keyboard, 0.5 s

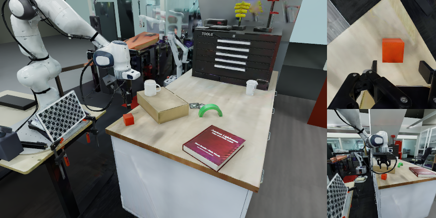R -210 525 983, 1 100 -2, -40 2 92, 75. Camera 642, 0 49 87, 100 1 0

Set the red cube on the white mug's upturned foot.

> a1 w1
